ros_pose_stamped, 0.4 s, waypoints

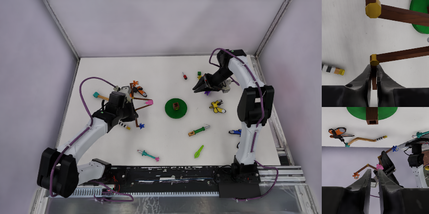R 378 -137 165, -14 59 -80, -98 -21 1, 12. L 276 167 106, 58 -33 -75, -10 -94 34, 7. Camera -150 17 968, 48 2 -88, -1 -100 -3
right_pose: {position: {x: 0.3779, y: -0.1370, z: 0.1655}, orientation: {x: -0.734, y: 0.599, z: 0.253, w: 0.196}}
right_gripper: {position: 0.0123}
left_pose: {position: {x: 0.2760, y: 0.1670, z: 0.1063}, orientation: {x: 0.935, y: 0.005, z: 0.308, w: 0.178}}
left_gripper: {position: 0.0069}

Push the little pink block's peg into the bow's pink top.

right_pose: {position: {x: 0.3778, y: -0.1370, z: 0.1654}, orientation: {x: -0.734, y: 0.599, z: 0.253, w: 0.196}}
right_gripper: {position: 0.0120}
left_pose: {position: {x: 0.2398, y: 0.2220, z: 0.0891}, orientation: {x: 0.938, y: 0.259, z: 0.185, w: 0.138}}
left_gripper: {position: 0.0000}
